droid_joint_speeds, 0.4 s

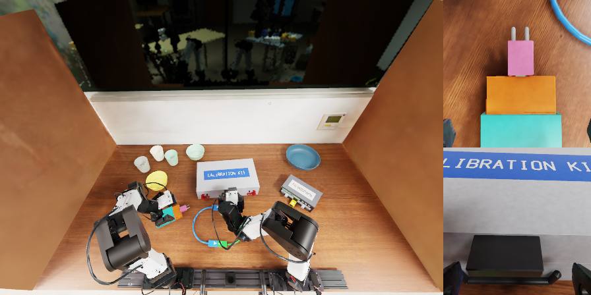R joints 52 105 36 38 44 21, 334 -3 72, 92 6 -39, 8 -100 3, 75. L joints 29 91 53 -54 32 96, 258 291 71, 22 -49 -84, -91 -41 0, 92. Camera -75 20 878, 68 2 -74, 1 -100 -2

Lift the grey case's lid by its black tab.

[-0.01, 0.00, 0.00, 0.00, -0.01, -0.01, 0.20, 0.00, 0.00, 0.00, 0.00, 0.00, 0.00, 0.02]
